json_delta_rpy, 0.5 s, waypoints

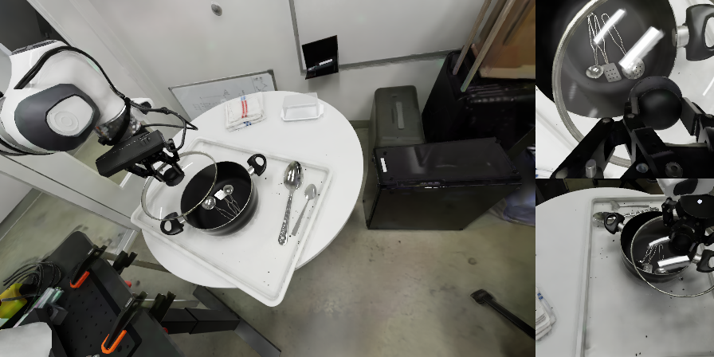R 464 50 214, -3 0 -100, -86 52 2, 46. Camera 391 -463 604, 35 49 -80, 52 -81 -26

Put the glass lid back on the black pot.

{"arm": {"position": {"x": 30.2, "y": -60.7, "z": 8.0}, "rotation": {"roll": 0.7, "pitch": -1.5, "yaw": 0.4}, "grip": 0.06}}
